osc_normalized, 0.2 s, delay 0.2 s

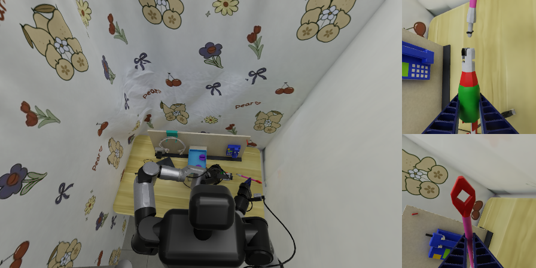R 342 -300 203, 84 -50 -19, -40 -35 -85, 9. L 395 -134 156, 38 -59 -71, -87 4 -49, 26. Camera -82 22 1413, 52 -1 -85, 2 -100 2

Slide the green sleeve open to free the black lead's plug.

[0.082, 0.000, 0.115, -0.150, 0.153, 0.053, 1.00, -0.006, 0.052, 0.054, -0.014, 0.080, 0.209, 1.00]
